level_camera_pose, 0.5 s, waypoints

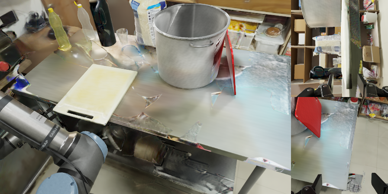R 486 354 392, 9 88 47, 98 0 -19, 88. L -545 759 659, 66 0 75, 0 100 0, 48. Camera 773, -7 72 69, 100 9 0
R621589348509588547598500481088 L364690415566500575500600500048

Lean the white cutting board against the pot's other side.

L371691423566500575500600500049
